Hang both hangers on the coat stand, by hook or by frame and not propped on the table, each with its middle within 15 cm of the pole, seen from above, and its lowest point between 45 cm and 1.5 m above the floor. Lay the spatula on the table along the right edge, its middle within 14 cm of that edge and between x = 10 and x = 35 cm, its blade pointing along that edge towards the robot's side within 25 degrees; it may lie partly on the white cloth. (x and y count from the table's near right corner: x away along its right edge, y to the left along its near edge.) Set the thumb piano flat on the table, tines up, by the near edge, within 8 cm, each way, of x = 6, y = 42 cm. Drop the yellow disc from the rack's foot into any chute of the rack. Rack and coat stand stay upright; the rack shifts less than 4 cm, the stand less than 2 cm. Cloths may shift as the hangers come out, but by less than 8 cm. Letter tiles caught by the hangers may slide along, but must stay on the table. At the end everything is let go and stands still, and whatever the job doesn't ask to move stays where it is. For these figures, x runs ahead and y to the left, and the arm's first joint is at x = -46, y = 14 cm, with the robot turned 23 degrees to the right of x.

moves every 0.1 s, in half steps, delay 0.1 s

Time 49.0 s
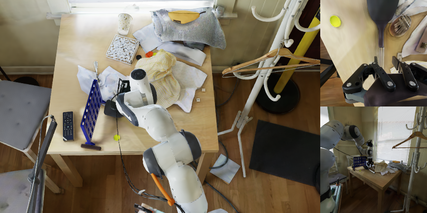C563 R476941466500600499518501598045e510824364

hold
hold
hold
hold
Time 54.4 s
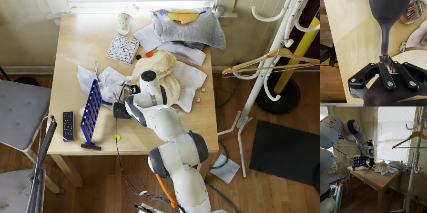C563 R494938462503600498490502599017e517816360

R582480467503442506490
R581480466503442506490
R579486470505442507490
R581488474505442507490
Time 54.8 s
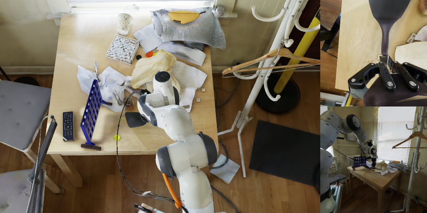C563 R508936459503600498464503593017e524811358

R583494478505442507490
R584498482503442506490
R583504490504442504490
R583506495506440505490
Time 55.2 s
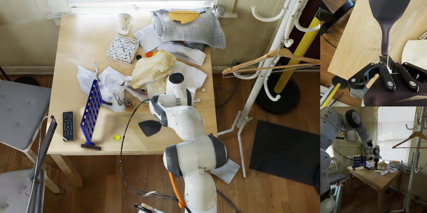C563 R522936457502600497440503580017e531809357

R584512501506442505490
R584514504506442505490
R557510506506458505490
R554516512504458504490
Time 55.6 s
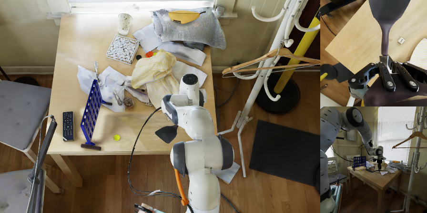C563 R536938457501600498421503562017e537809357

R557524517506454503490
R543524518506462503490
R556528525507460504490
R564530531506456505490
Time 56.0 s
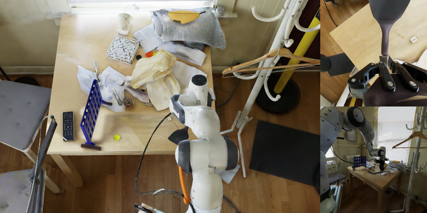C563 R545940456501600497412502547017e541810358

R552526532507462504490
R558528534506462503490
R558528534506460503490
R550526535506464503490
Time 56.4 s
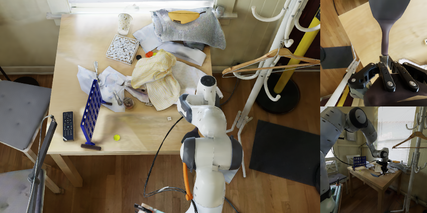C563 R555944458501600498404502529017e545813361

R538534532507470504490
R525540529507478504490
R514542526507482504490
R507538525506486503490
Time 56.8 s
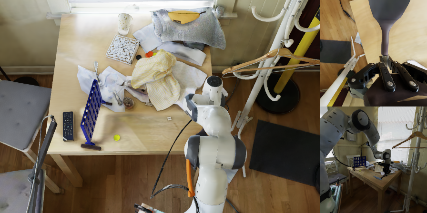C563 R561948459501600498402502519017e548816363

R502528524506490503490
R500522524506492503490
R498520523507494504490
R498522523507494504490
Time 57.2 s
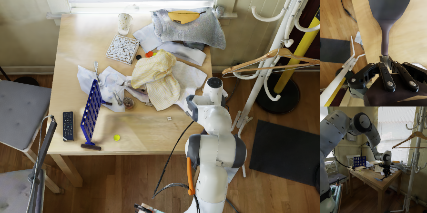C563 R561952460501600497401502516017e549818365

R498524520507494504490
R498524520507496504490
R498520520507496504490
R498514520507496504490
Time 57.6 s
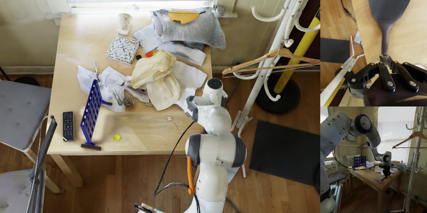C563 R562955460501600497401502516017e549820366

R498508520507496504490
R497506519506496503490
R497506519506496503490
R498506514506496503490
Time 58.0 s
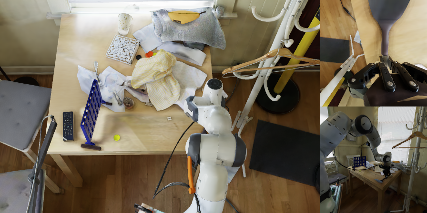C563 R561955461501600498401501515017e550820366

R499504510
R502502504
hold
hold
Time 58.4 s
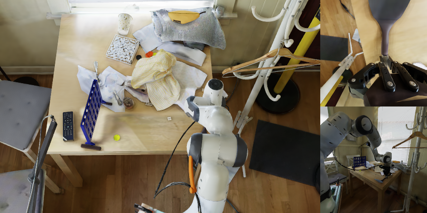C563 R561955462500600500401499514017e551821367

hold
hold
R499500499500500500525
R499500499500500500525
R499498499500500500525
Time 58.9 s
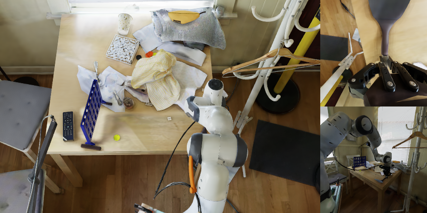C563 R561956463500600501401500514025e551821367

R500496497500500500517
R500494497500500500508
R500492497
R490456496
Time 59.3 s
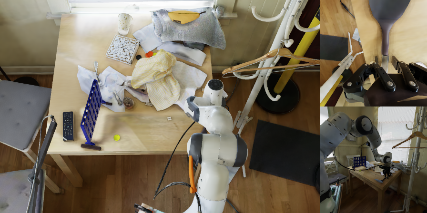C563 R561956463500600501401499514042e551820366

R480420498500502500500
R453412495500508500500
R429416489499516499500
R411432478497520497500
R401450471497524497500
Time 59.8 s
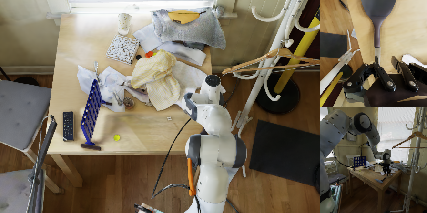C563 R556947466500600504401499516042e548817364

R402460467497526497500
R408464467497526497500
R436468469497522497500
R439468471498522496500
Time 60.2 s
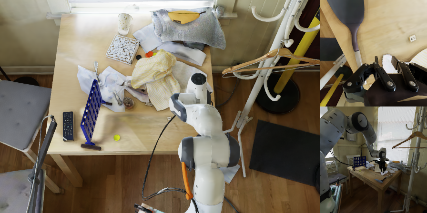C563 R537942466499600505403498525042e542814362

R437468474500524494500
R427466476500526494500
R440470477500522494500
R437472480500522494500
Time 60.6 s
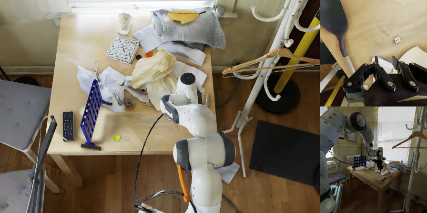C563 R526940466500600506406498533042e537813361

R437474483500522494500
R429474486500524494500
R447476487500520494500
R442478492500520494506
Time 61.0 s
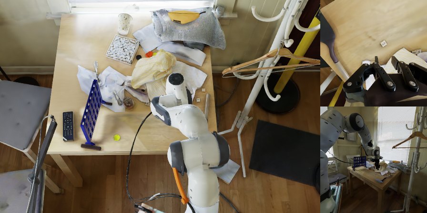C563 R514938466501600508408498540042e532812360

R439480498500522494506
R428482504500522494505
R443486502500518494500
R439494507498518493509
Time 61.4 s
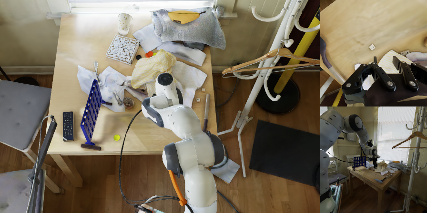C563 R503936467502599510411497546048e527813360

R438500511498520493509
R428502516498522493508
R444502514497518494500
R441506517497516494510
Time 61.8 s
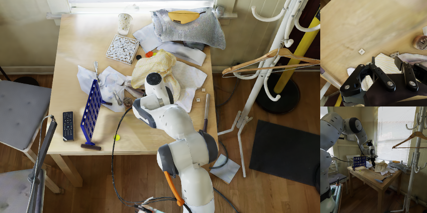C563 R492937469503599511414497552057e522816362

R439508522498518493510
R429508527498518493508
R441506522497516492500
R436508522497516492509
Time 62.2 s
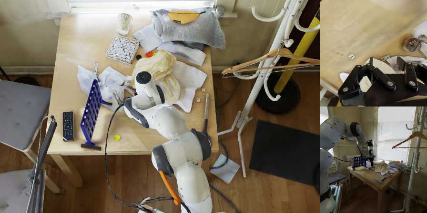C563 R481938472503599511417497556068e517821364

R433510525498518493509
R428510528498518493510
R440508524498516493500
R447506522500514492510
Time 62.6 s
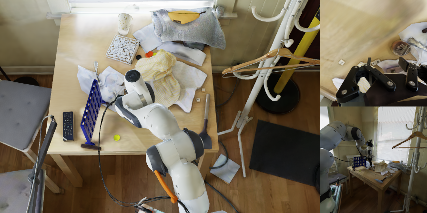C563 R470940475504599511420497560077e512828367

R454504520500514492510
R460502517498512493508
R465500514498512493500
R471500511498512493500
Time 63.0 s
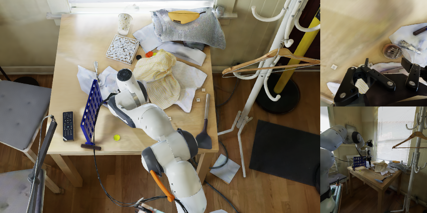C563 R463942478505599511422497562087e508834369

R476498508498510493500
R480496506498510493500
R482496505498510493500
R483494504498510493500
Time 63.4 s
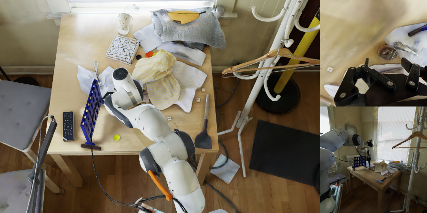C563 R460943479506599512423497564086e506838370

R482494502498508493500
R486494498498508493500
R491494498498508493500
R497492494498508493500
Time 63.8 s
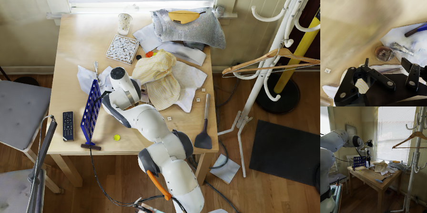C563 R457944480506599512424497565086e505841370

R501490493498506493500
R501490493497506494500
R502490491497506494500
R498490493498506496500
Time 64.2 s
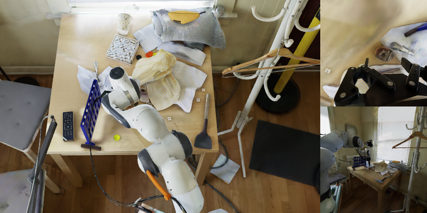C563 R457943480508599511424499566086e504842370

R497494494
R498498496
hold
hold
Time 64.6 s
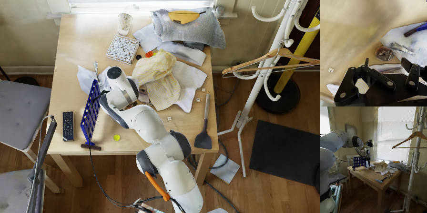C563 R457942480510599511426500567086e503842370

hold
hold
hold
hold
R499502501497514506500
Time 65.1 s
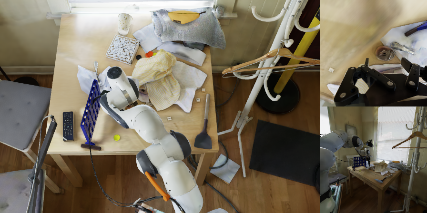C563 R457942480510599511426500567086e503842370

R499504504496528510500
R499504510496538513500
R501504514496544513500
R501504517496546513500
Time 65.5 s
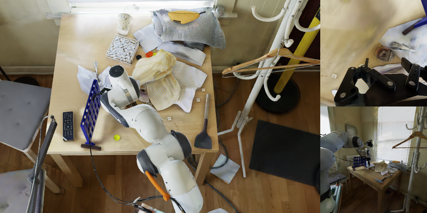C563 R457943480506600508438498578086e504843371

R498504517498548514500
R497504519498548514500
R498504517498548514500
R498504517496548516500
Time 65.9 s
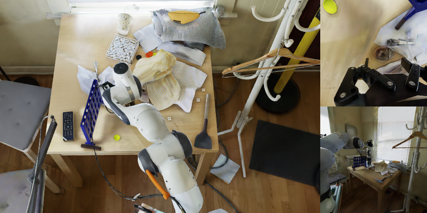C563 R457943482500600505459495591086e505846372

R498504517496548516500
R499528516498538511500
R499550513499528507500
R499564510499516504500
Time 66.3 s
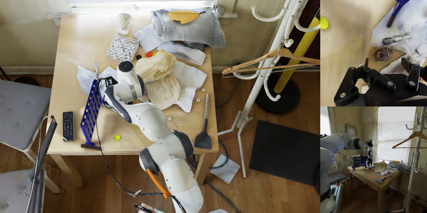C563 R457946483495600503479496598086e506848373

R496568510502510504500
R496564516504506504500
R495558517506504503500
R495536517506502503500
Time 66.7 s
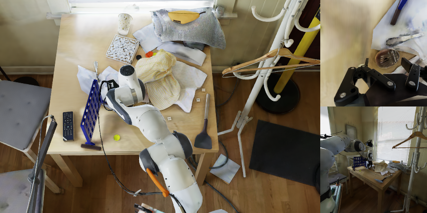C563 R458956482495600502482497598086e505854374

R494518519506502503500
R494506519506502503500
R495500517506502503500
R496498516506502503460
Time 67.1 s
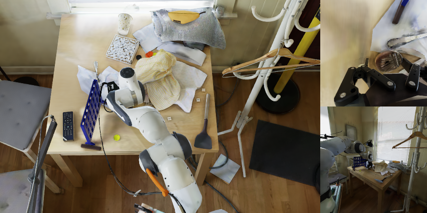C563 R457959482495600502482497598086e505857375

R498500514503502503460
R499500510503500503460
R499502507501500501460
R500502503501500501460
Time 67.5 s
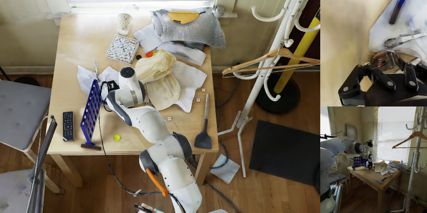C563 R457958484494600504483495598065e505857375

R499504501501500501460
R500504500500500500460
hold
R500504497
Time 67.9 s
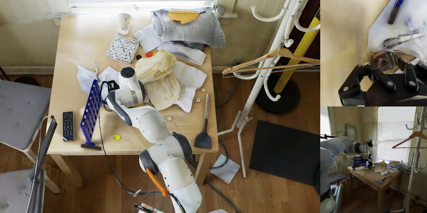C563 R457958484494600504483495598065e505856375

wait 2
R500474494
R500446492
R503414465
R504386436
R507400433
R509426437
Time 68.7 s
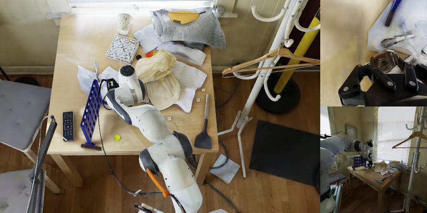C563 R456949483493600506483493598065e505850373

R512456449
R514478461
R512486470
R508484477
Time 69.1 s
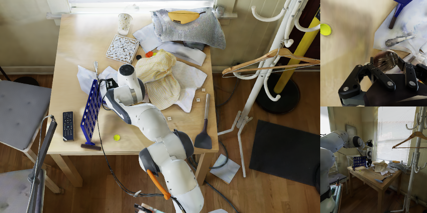C563 R457946479494600505483494598065e506841371

R506484479
R508488480
R508498486
R508506491
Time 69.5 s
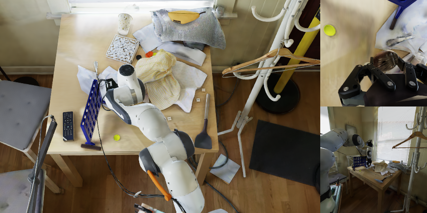C563 R457942477494600504483495598065e506838370

R506510497
R503508503
R500504506
R499502507
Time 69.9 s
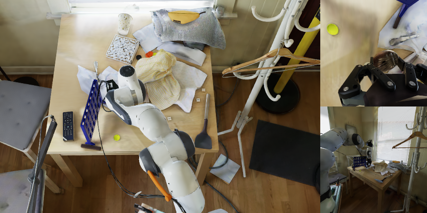C563 R458943476494600503483496598065e506837369

R499500507
R499502507
R497502506
R497502506
R497502506
R497502506
R497502506
R499502504
R500504503
hold
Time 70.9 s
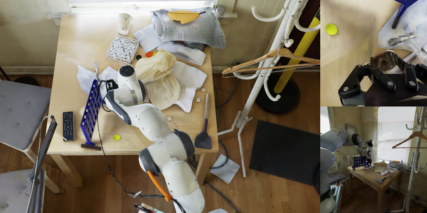C563 R457943476494600504483495598065e506837369

hold
hold
hold
hold
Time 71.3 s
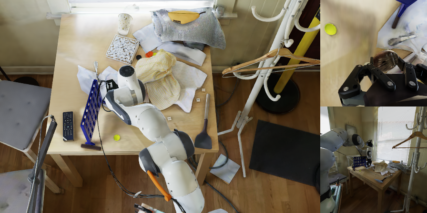C563 R457944477494600504483495598065e506838370

hold
R505500483500484500490
R510502468500466500490
R512506451499452501490
R514504437497444503490
R516498430499440504490
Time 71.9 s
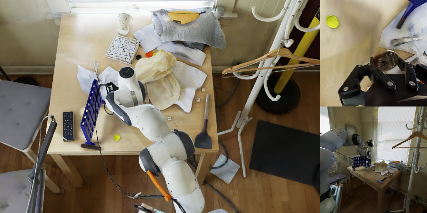C563 R458946474496600504467495594065e506836369

R518492427499438504490
R519490423499438504490
R519490420497438506490
R521492418497438506490
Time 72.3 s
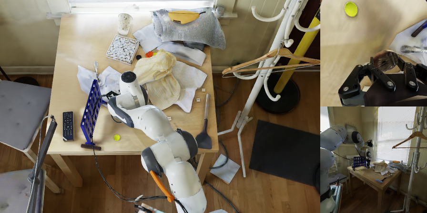C563 R460947468495600502444495583065e509832368

R521492418499438504490
R522492420499438504490
R519492420499438504490
R519492420499438504490
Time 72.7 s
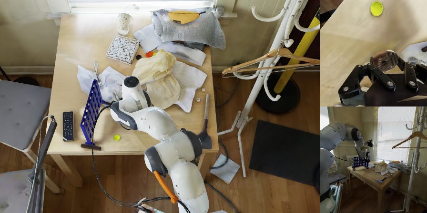C563 R463948459494600499421496561065e513826366

R519492423499438504490
R519492423500438503490
R521492424500436503490
R521492424502436504490
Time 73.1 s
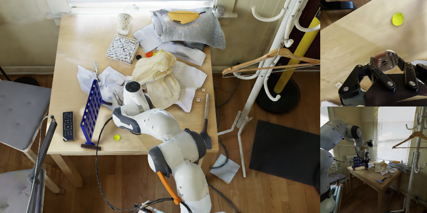C563 R465949451495600497407497536065e516821364

R521490424500438506490
R521492424500438506490
R522492425500438503490
R518502433500452503490
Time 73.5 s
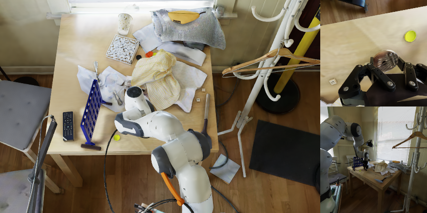C563 R467951443496600495400496508065e518818362

R513510441502464504490
R511514450502476504490
R508512459502482504490
R506510467502486504490
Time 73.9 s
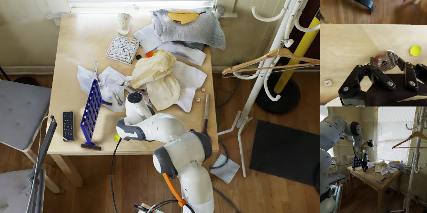C563 R468954438496600494400496496065e519817361

R505508474502490504490
R503508479502492504490
R502510480502492504490
R501512482502492504490
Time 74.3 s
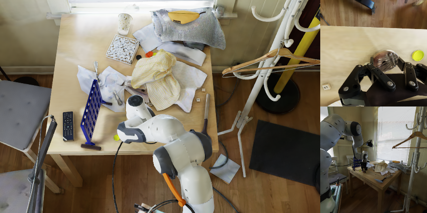C563 R469956436496600494400496495065e519817362

R501512484502492504490
R499508486502494504490
R501504487502494504490
R500500489500494503490
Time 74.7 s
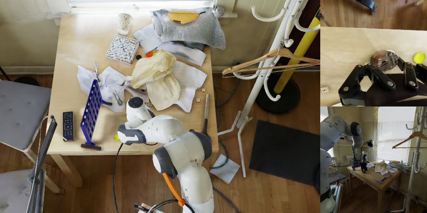C563 R469958435496600494400496494065e519817362

R501500490500494503490
R501498490500494503490
R501498490500494503490
R501498490500494503490
R501498490
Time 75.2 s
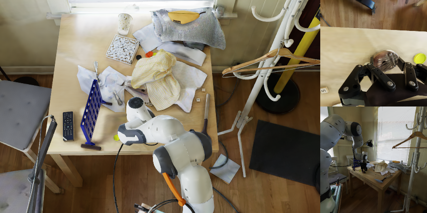C563 R469958435496600494400495493065e520817362

R501496493
R501496496
R501496496
R501496496
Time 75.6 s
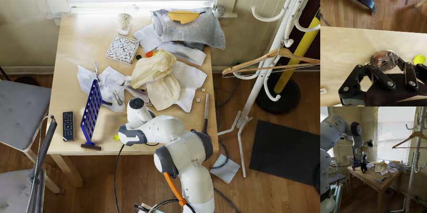C563 R469958434495600494401495491065e520817362

R501496499
R500496500
hold
R501496501500500500516
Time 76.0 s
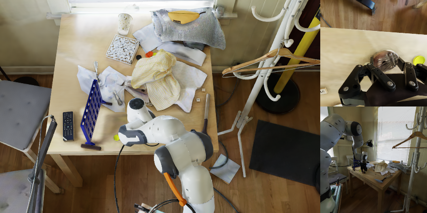C563 R469958434495600494401495491065e520817362

R500496500500500500516
R500496500500500500516
R500496500500500500511
hold
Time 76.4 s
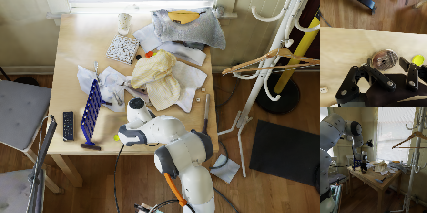C563 R469957434495600495401495491081e520816361

R501498499
R497466497500496500500
R493434499500494500500
R479426497501478499500
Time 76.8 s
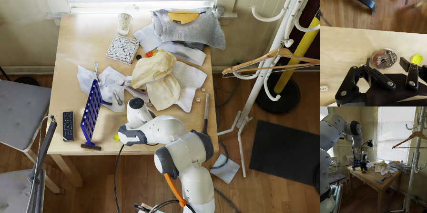C563 R468955435495600495401494490081e521815360

R469430493500464497500
R457452490501454496495
R449474494501448496495
R443496499500446494488
